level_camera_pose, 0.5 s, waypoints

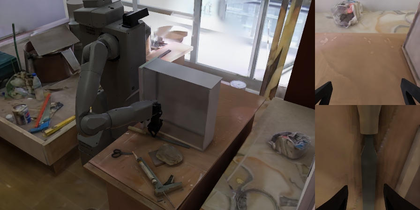R -15 1264 1516, 0 100 0, 43 0 91, 46. L 268 1167 1726, 77 37 -52, -56 0 -83, 89. Camera 1299, 0 56 83, 100 0 0
R496816629500600500543500591046 L567792681577537448444500417089

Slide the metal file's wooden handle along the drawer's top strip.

R497819628500600500543500590045 L567791681577537448444500417089
